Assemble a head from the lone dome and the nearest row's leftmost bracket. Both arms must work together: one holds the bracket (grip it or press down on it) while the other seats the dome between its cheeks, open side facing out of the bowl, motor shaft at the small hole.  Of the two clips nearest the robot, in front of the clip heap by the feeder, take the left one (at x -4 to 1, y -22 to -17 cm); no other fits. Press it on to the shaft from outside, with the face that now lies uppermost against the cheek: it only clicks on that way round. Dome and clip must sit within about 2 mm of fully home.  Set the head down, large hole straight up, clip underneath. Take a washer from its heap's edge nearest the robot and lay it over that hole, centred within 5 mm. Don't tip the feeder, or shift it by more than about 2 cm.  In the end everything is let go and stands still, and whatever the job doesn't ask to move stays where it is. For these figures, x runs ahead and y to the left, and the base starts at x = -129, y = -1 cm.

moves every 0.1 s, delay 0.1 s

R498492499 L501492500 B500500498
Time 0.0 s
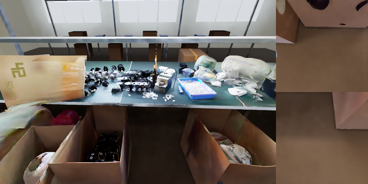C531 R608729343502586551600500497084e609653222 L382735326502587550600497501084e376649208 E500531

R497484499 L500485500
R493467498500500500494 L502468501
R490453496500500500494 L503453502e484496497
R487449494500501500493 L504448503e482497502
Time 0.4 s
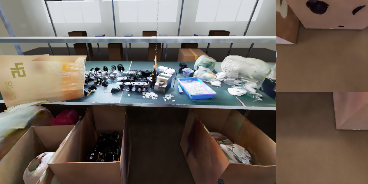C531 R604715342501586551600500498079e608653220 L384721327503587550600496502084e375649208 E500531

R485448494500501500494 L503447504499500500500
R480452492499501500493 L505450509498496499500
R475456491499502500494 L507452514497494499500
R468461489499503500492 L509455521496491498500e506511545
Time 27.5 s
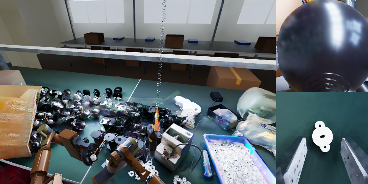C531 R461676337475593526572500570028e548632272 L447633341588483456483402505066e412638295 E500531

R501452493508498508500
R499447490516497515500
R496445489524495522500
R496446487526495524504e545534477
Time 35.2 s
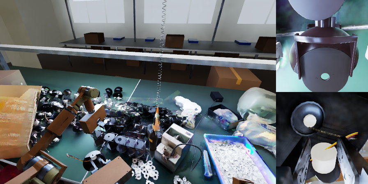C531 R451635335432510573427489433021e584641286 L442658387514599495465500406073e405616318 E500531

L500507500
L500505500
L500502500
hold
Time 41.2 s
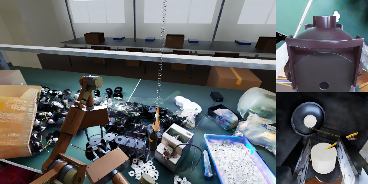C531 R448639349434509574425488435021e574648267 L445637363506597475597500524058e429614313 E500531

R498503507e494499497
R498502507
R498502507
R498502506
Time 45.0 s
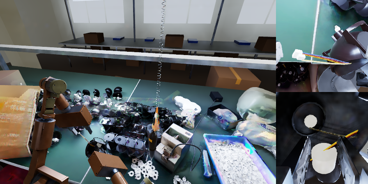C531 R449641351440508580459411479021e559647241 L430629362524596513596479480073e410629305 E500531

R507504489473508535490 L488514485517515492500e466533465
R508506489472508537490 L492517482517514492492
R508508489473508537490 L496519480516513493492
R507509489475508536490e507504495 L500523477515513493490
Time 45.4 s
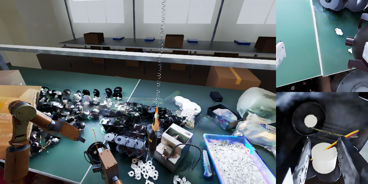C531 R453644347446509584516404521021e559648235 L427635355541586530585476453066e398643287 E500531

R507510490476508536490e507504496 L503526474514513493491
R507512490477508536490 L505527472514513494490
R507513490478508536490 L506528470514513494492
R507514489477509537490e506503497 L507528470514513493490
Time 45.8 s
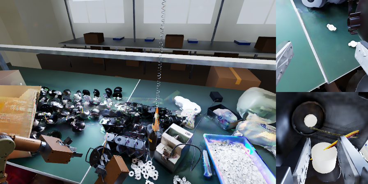C531 R456649343451510587568442545021e560649232 L429645344556573538570482431052e390653260 E500531

R507514489477509536490e506503499 L508528471514513493491e481509424
R505516491481507531490 L508528470514513493490e478503427
R505518493484506526490 L506529470514512493492
R503521495491503514490e509504509 L505526473512510494492
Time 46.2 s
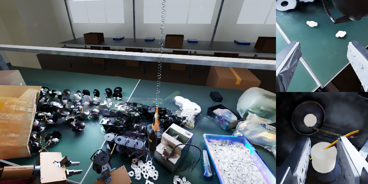C531 R458655339456513589589497545021e562650230 L432656332572556540553493415038e383656232 E500531

R501523498497501504490e513506521 L506522476510510495493e484493458
R501516501 L504514484507507496496e480493474
R500509501 L501509490504504498500
R499504500e505502512 L501505495
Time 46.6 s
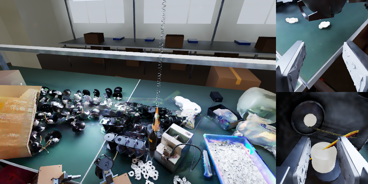C531 R459663338457514589590502544021e565651234 L434663325580547538543500410031e379654218 E500531

Re505502511 L500502499
hold
hold
hold
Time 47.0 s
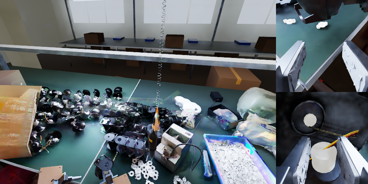C531 R459663338457514589590502544021e566651236 L434663325580547538542501409031e379654217 E500531

hold
hold
R500501500
R500503500
R501506501e508502517
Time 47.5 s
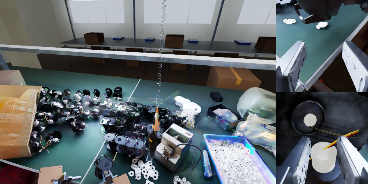C531 R458664338456514589590502544021e567652238 L434663325580547538542501409031e379654217 E500531

R501509502e510502522
R500509503501499500490
R500508502
R500505501
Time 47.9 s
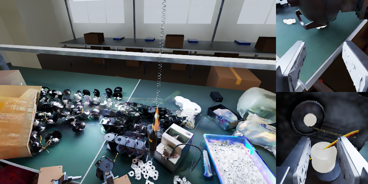C531 R459668339456514589590502544021e569652243 L434663325580547538542501409031e379654217 E500531

R500503501e505500514
Re505500514
hold
hold
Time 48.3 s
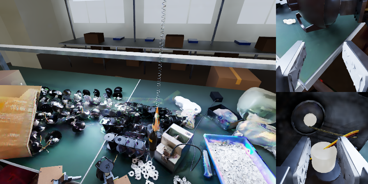C531 R459668339456514589590502544021e570652246 L434663325580547538542501409031e379654217 E500531

hold
hold
R500501500
R500502500
R499503500
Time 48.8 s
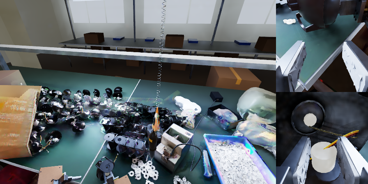C531 R459669339456514589590502544021e571652247 L434663325580547538542501409031e379654217 E500531

Re503499512
R500501500e504499513
R500501501
R500503501501500499490
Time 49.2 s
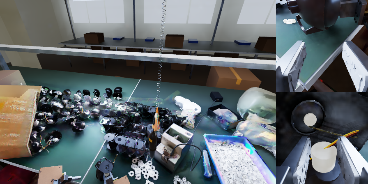C531 R459669339456514589590502544021e571652249 L434663325580547538542501409031e379654217 E500531

R499502500
R500502501
R500502501e502499508
R500503500e502499509
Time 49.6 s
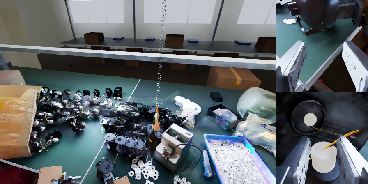C531 R458670339456513589590501544021e571652250 L434663325580547538542501409031e379654217 E500531

R500502500
R500502500
R500503500
R500503500
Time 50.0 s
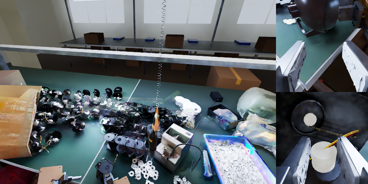C531 R458671339456513589590501545021e572652252 L434663325580547538542501409031e379654217 E500531

R500502500
R500502500
R500503500
R500503500
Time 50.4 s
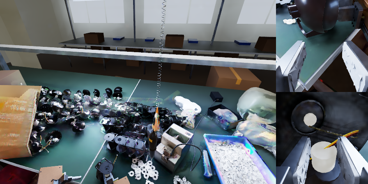C531 R459672339456513589590501545021e572651252 L434663325580547538542501409031e379654217 E500531

R500503500
R501503500
R501503500
R500503500
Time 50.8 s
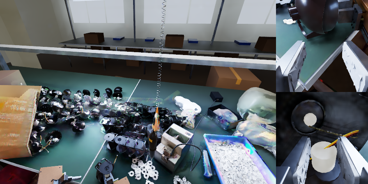C531 R458672339456512589589501545021e571651252 L434663325580547538542501409031e379654217 E500531

R500503500
R500503500
R500503500
R500500500
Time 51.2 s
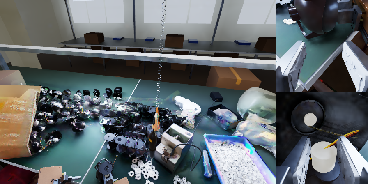C531 R458672339456512589590501545021e571651252 L434663325580547538542501409031e379654217 E500531

hold
hold
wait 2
R500496500
R500490500
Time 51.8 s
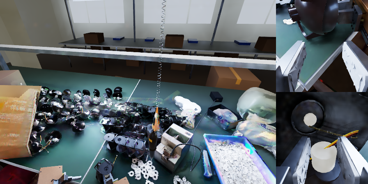C531 R458672339456513589589500545021e571651252 L434663325580547538542501409031e379654217 E500531

R500482500
R500476500
R501481500
R501488500
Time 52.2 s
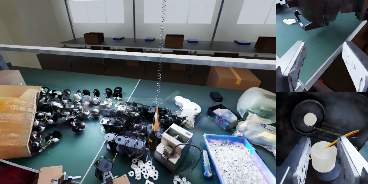C531 R458665339456513589589500545021e572652252 L434663325580547538542501409031e379654217 E500531

R500495500
Re501499506
Re501499506
hold
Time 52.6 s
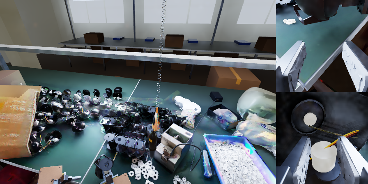C531 R459664339456513589590501544021e572652253 L434663325580547538542501409031e379654217 E500531

hold
hold
R499504500
R500508501
R499514500
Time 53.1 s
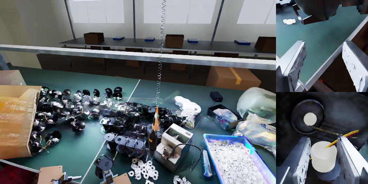C531 R459665339456513589590501544021e572652253 L434663325580547538542501409031e379654217 E500531

R499520500
R499515500
R500509500
R500504500
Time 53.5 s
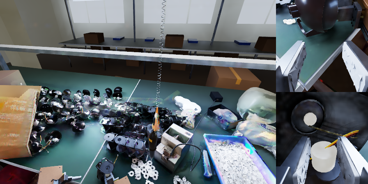C531 R459672340456513589590501544021e572651253 L434663325580547538542501409031e379654217 E500531

R500503500
hold
hold
hold
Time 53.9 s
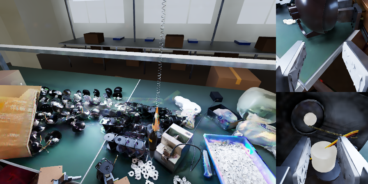C531 R459672339456513589590501544021e572651253 L434663325580547538542501409031e379654217 E500531

hold
R500500500500500501514
R500500500500500501512
hold
hold
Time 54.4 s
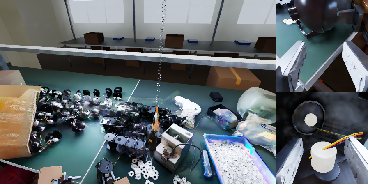C531 R458672339456512589590502544034e572651253 L434663325580547538542501409031e379654217 E500531

hold
hold
R500499499 L502497503498500502500
R501499497 L504494506497500505500
R503499494 L508488512496501511500
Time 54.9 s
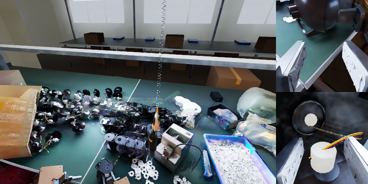C531 R459672339456513589590501544033e572652253 L435662326578551537543499410031e378655223 E500531

R505499491 L512484517494501515500e488503556
R506498489 L514480521494502517500e491500572
R506498489 L514480522493503519500
R506498488 L515479522493502518500
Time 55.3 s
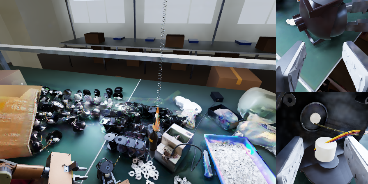C531 R460671335456512589590502545033e575653250 L441655333563573528540500409031e378654248 E500531

R507497487 L516479522494502518500
R508497486 L521483519494502517500
R508497485 L525485515494502516500
R508496484 L530489511494502516500
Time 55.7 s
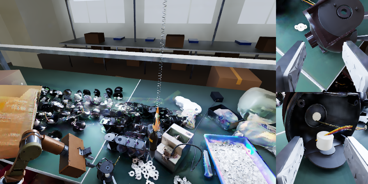C531 R463670329456512589590502545033e578654246 L449649340542589518538501408031e388647279 E500531

R509495483 L534493508494502516500
R511495481 L538496504494502514500
R511494480 L542499501494502514500
R511495480 L544502498494502514506
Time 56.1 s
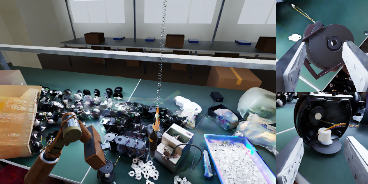C531 R467667321456512589590502545033e583656240 L465648341520598508536500407031e406637295 E500531

R511494480 L545503497494502514506
R511494480 L542511499495501512500e533476518
R511494480 L538518500496501509500e524479514
R511494480 L527535503498501505500
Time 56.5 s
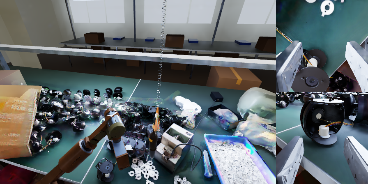C531 R472664312456512589590502544033e587657233 L482653340502600501535500406036e421629301 E500531

R511494480e510501477 L520549506499500502500
R509495482e508500477 L511544503
R508496484 L505534501e491503500
R506498489 L501522500e489500504
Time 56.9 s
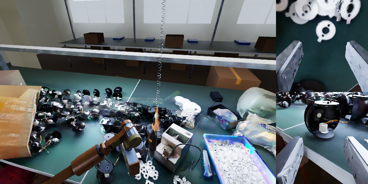C531 R475659304455512588589502545033e591655227 L489669340500600499535499406036e423626299 E500531

R504498493 L499512501
R502499497 L500505500
hold
Re499500495
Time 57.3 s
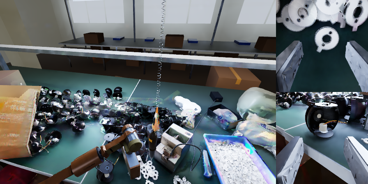C531 R476659302455512588589502545033e593655224 L488672341500600500535500406036e421627300 E500531

Re499499495
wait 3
L499500499
L499502499
L499505499501501500500
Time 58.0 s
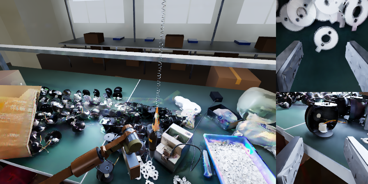C531 R477659302455512588589501545033e593655224 L488672341500600499535499406036e420627300 E500531

L499505498e492498505
L500504498e491496507
L498505500
L498505500
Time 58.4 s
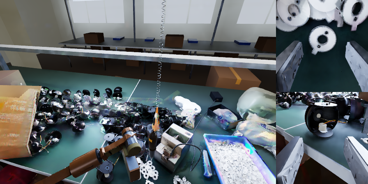C531 R477659302455512588589501545033e593655224 L488674340500600500534500406036e418627300 E500531

L499505499
L500505500
L500505500e495497505
L500504499e493496506
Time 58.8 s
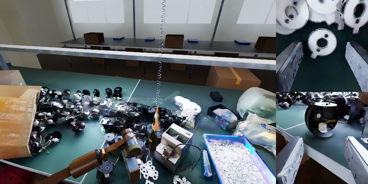C531 R477659302455512588589501545033e593655224 L488677340500600500534500406036e417627300 E500531

L498504500
L499503501
L500503500
L500503500
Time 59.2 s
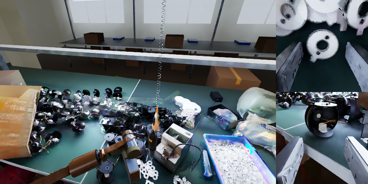C531 R477659302455512588589501545033e593655224 L488678340500600500534500406036e416626301 E500531

L500502500500500500495
L500500500500500500495
L499501500500500500495
L499501500500500500495
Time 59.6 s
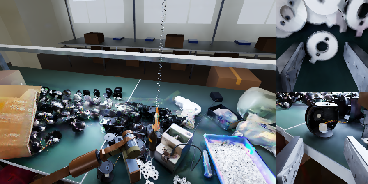C531 R477661302456512589590501545033e592657223 L489680341500600500533500406031e416628303 E500531

L500501500500500500495
L500501499500500500495
L497500501500500500495
L498500500500500500495
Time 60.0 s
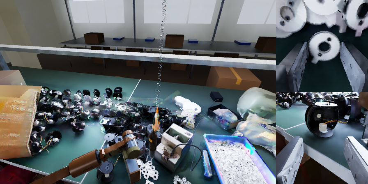C531 R477661302456512589590501545033e592657223 L489680340501600501533500406026e416629303 E500531

L500501500500500500495
L500500500500500500495
L499500499500500501507
hold
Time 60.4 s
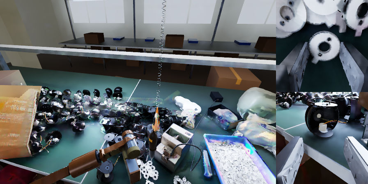C531 R477661302456512589590501545033e592657223 L489680341500600501533500406026e416629303 E500531

hold
hold
L500501500
L500500500
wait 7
L499493500500498500500
L499484499500496500500
L498467499500492500500
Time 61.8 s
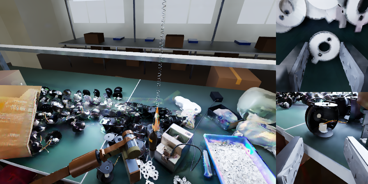C531 R476661302456512589590501545033e592657223 L488678340499600500536501407026e417628303 E500531

L497452500501489500500
L496448499501488500500
L495448499501486500500e505484515
L491455498502483500500e502487512
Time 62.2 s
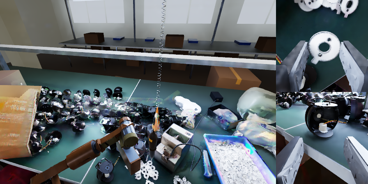C531 R476661302456512589590501545033e592657223 L486656340499600501554502416026e419624307 E500531

L487461497502480500500
L481472495501475500500
L478480495502472500500
L473489493502469500500
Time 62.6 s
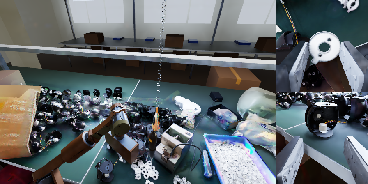C531 R477661302456512589590501545033e592657223 L478643339497600504582504442026e419623308 E500531

L470496491502467500500e490513491
L469499491502466501500e488513491
L468499492502466501500
L479507494501479500500
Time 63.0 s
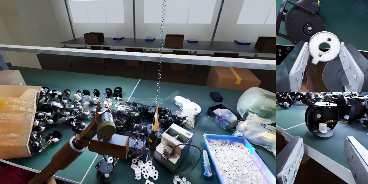C531 R477661302456512589590501545033e592657223 L464641335494600505600506492026e416628304 E500531

L490514497500490500500
L496513499500495500500
L499509499e488501502
L500504500e490499504
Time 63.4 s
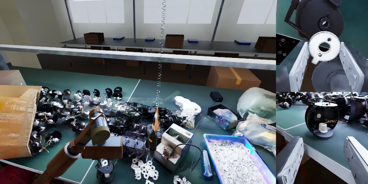C531 R477661302456512589590501545033e592657223 L462646334494600504600506501026e414631301 E500531

hold
hold
hold
L500505502
L501510504
